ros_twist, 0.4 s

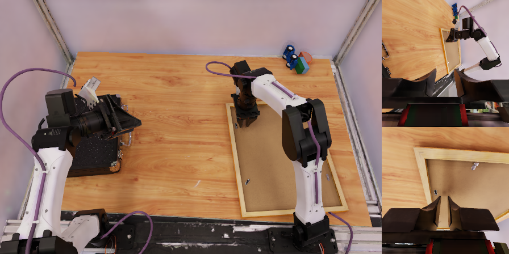R 398 -152 37, 17 0 -98, 12 -99 2, 20. L 256 197 253, 59 -69 -43, -14 -61 78, 51. Camera -171 12 950, 51 3 -86, 2 -100 -2

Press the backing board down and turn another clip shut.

right_twist: {linear: {x: -0.019, y: 0.014, z: -0.014}, angular: {x: 0.00, y: -0.01, z: 0.00}}
right_gripper: {position: 0.020}
left_twist: {linear: {x: 0.000, y: 0.000, z: 0.000}, angular: {x: 0.00, y: 0.00, z: 0.00}}
left_gripper: {position: 0.051}
